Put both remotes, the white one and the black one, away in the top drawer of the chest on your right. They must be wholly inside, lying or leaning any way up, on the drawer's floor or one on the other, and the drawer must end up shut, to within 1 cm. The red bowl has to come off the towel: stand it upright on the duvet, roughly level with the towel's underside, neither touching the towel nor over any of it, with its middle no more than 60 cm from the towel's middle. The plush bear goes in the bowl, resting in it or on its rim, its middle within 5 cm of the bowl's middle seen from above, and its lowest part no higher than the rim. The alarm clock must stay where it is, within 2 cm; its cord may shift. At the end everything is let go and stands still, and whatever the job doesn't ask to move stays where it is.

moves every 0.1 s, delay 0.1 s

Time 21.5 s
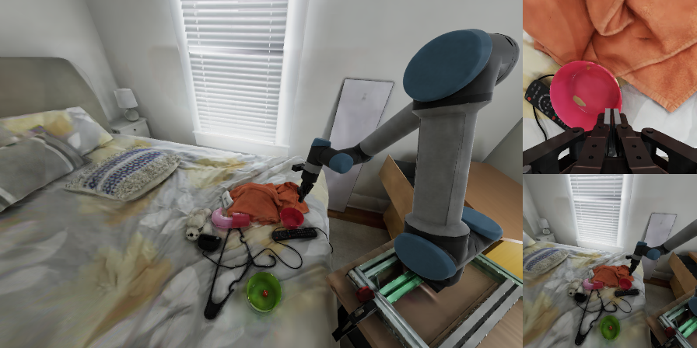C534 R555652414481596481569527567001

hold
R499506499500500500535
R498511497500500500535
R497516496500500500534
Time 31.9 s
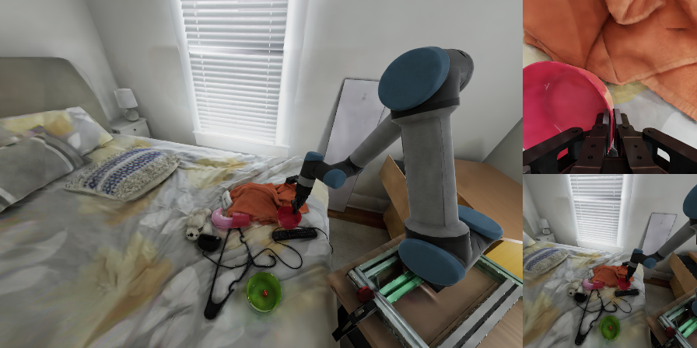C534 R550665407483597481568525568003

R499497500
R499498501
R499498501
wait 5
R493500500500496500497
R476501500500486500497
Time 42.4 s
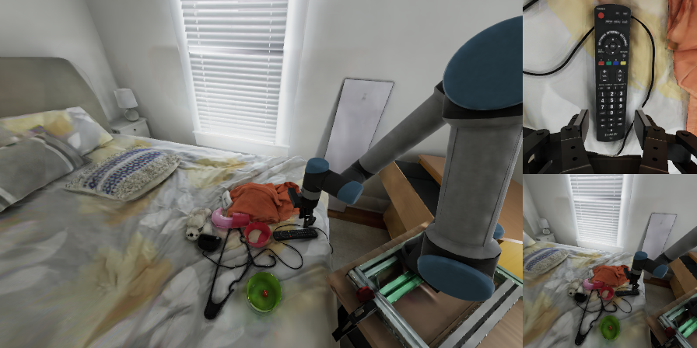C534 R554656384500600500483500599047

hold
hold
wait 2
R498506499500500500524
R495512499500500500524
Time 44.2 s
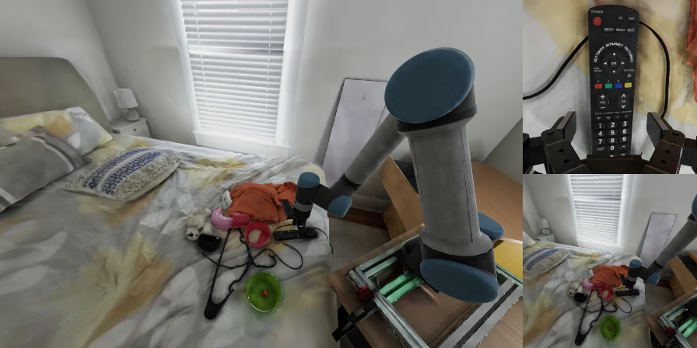C534 R549673383500600500483500599071

R496512500
R497510500
R498510500
R498509500
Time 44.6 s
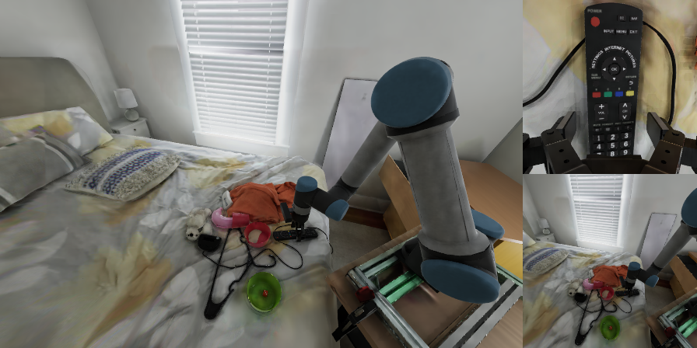C534 R548677383500600500483500599071

R499507500
R499503500500500500460
R499501500500500500460
R499500501500500500460
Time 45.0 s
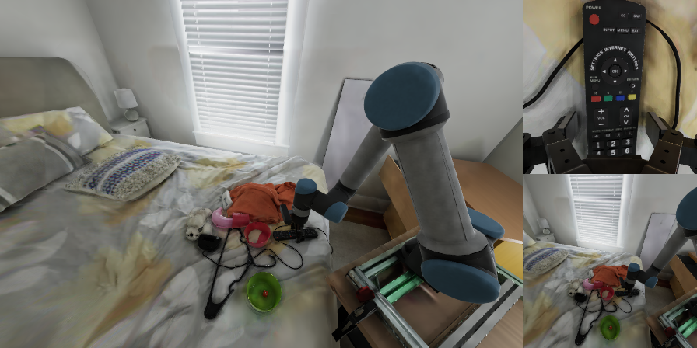C534 R548679383500600500483500599054

R499500501500500500460
R499500501500500500460
R499500500500500500460
R499500500500500500460
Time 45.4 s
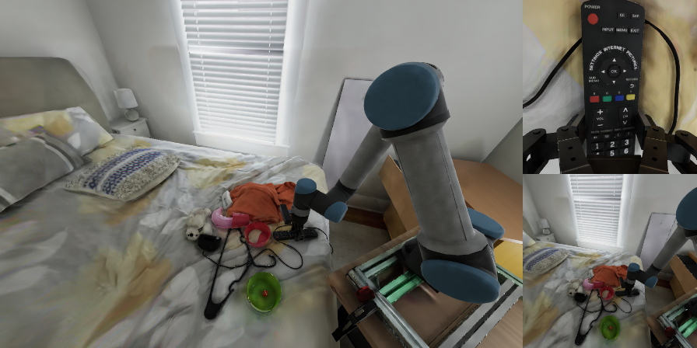C534 R548679383500600500483500599046

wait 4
R502495499
R504490498
R508474497
R511461496
R516446500
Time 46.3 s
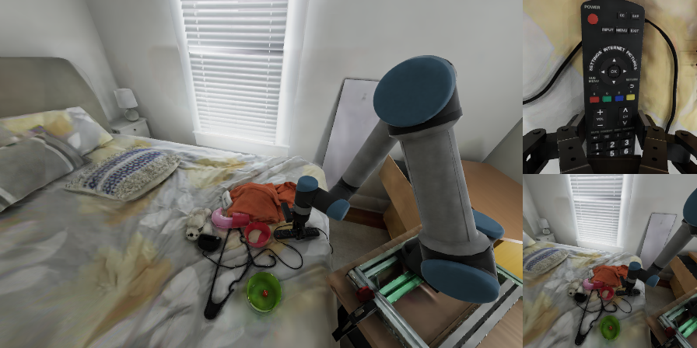C534 R549673382500600500483500599046

R519441503
R514459504
R506482502
hold
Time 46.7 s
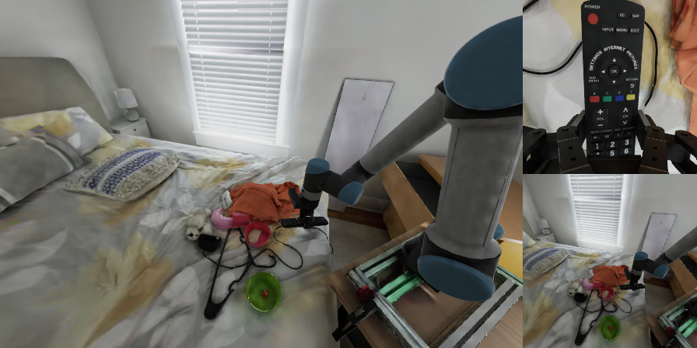C534 R554656383500600500483500599046

hold
R502500503
R504500512500503500490
R509500526500507500490
R515500541500512500490
R523500555500515500490
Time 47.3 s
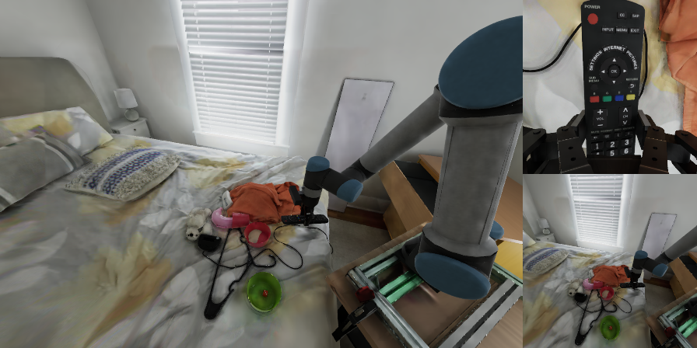C534 R556656389500600500489500599046

R532500566500518500490
R542500575500521500490
R555500581500524500490
R568500584500526500490
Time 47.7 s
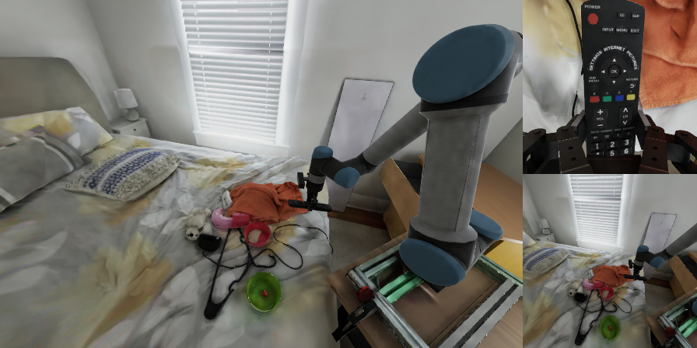C534 R571656417500600500516500599046

R583500585500528500490
R596501582500530500490
R611501577500531500490
R624501567500532500490
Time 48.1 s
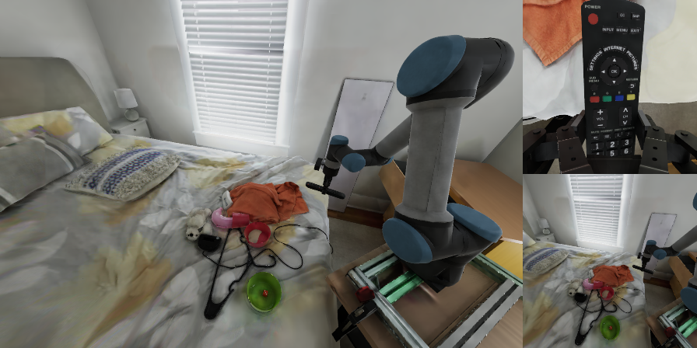C534 R598656444500600500546500589046

R636501556500533500490
R644501541500533500490
R649501526499533500490
R652501509500533500490
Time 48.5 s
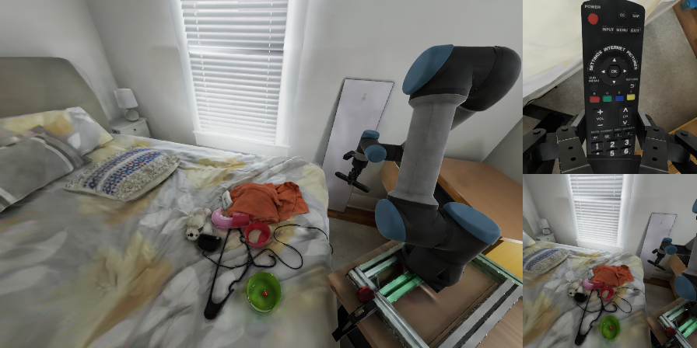C534 R648657464500600500578500563046

R651501494500532500490
R647501478500531500490
R640501466500529500490
R629502455500528500490
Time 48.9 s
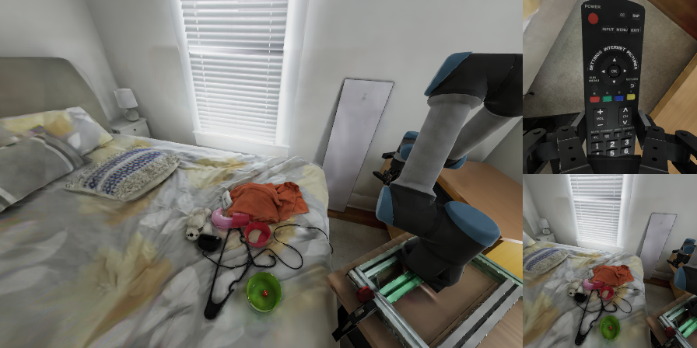C534 R708657460500600500597500523046

R617502448500526500490
R603501444500523500490
R589501443500520500490
R572501447500517500490
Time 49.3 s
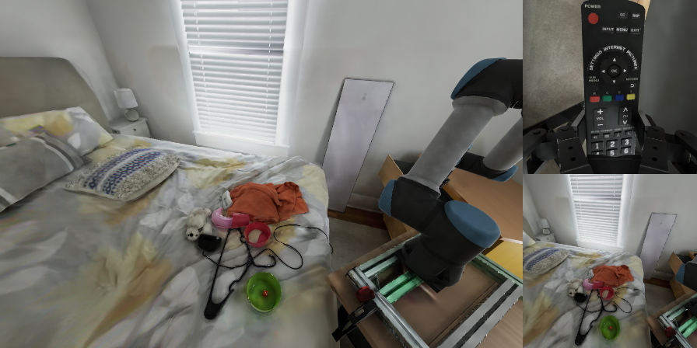C534 R748657442500600500600500493046

R556501454500514501490
R540501464500511500490
R524501478500507500490
R511501490
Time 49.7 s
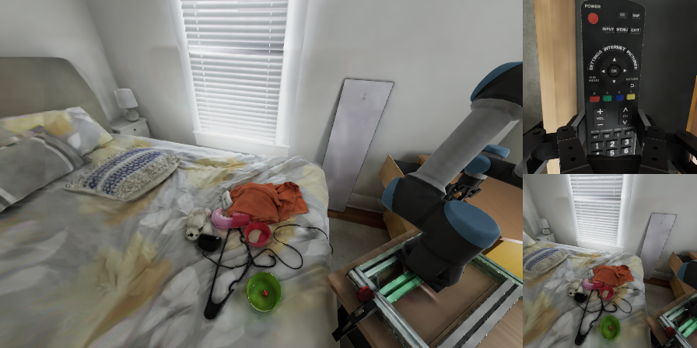C534 R765657428500600500598500478046

R503500498
hold
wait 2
R503511501
R506538502
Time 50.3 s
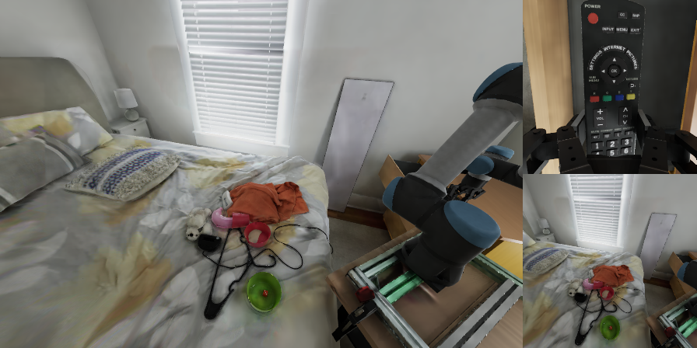C534 R765658427500600500597500477046

R509574503
R506601502
R500610500
R493598497
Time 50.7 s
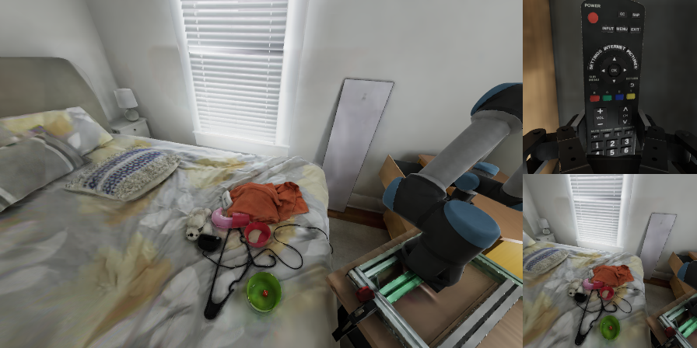C534 R768684428500600500597500477046

R492568496
R495532497
R499508499
hold
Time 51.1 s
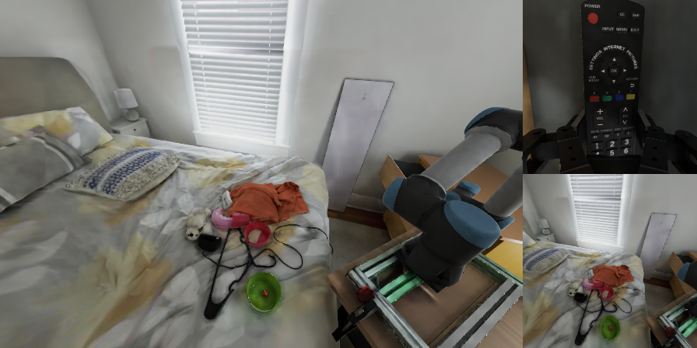C534 R765707427500600500597500477046

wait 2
R500506500
R500512500
R500514500
R500510500
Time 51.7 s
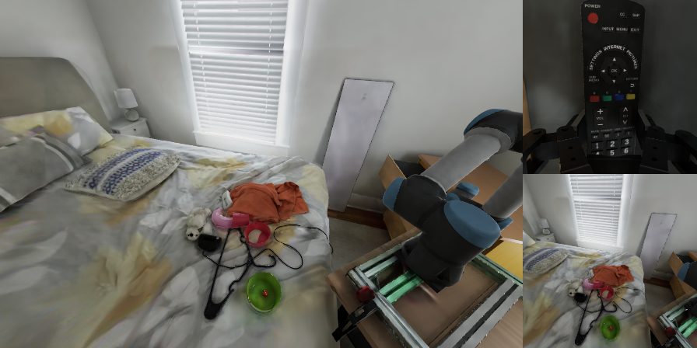C534 R765710427500600500597500477046

R500507500
R500506500
R500505500
R500503500500500500517
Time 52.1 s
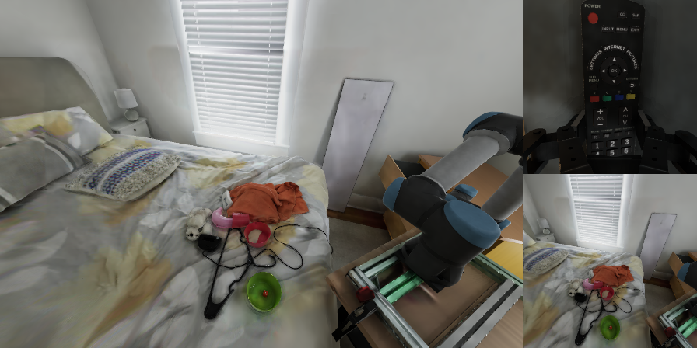C534 R765712427500600500597500477046

R500501500500500500517
R500501500500500500517
R500501500500500500511
hold
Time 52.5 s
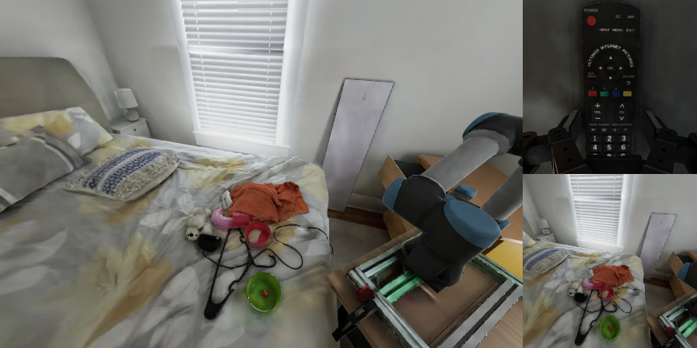C534 R765712427500600500597500477062

hold
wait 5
R500476500
R500452500
R500433500
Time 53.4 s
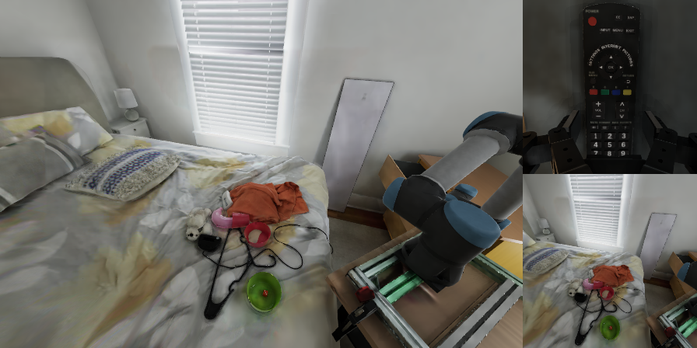C534 R765708427500600500597500477062

R500432500
R500432500
R500432500
R498433502
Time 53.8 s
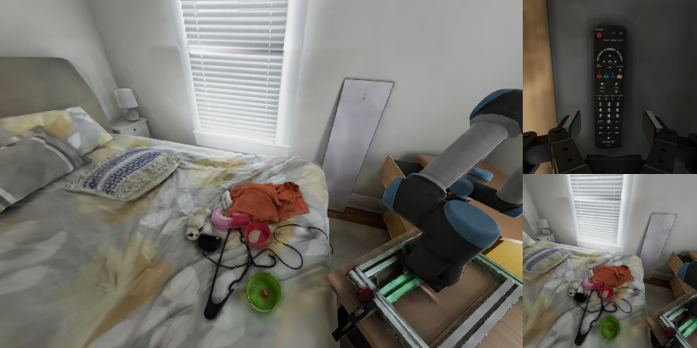C534 R766681427500600500597500477062

R495432505
R488435513
R483437519
R476442527
